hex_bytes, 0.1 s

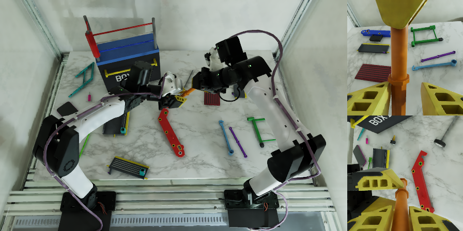R 84 654 495, -57 76 32, 82 55 15, 14. L 39 707 491, 92 36 15, 10 14 -99, 29. Camera 946, 0 87 50, 100 -1 0

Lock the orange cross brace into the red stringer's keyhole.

800800800800800800FFF7F58097627EF8037FAAFA
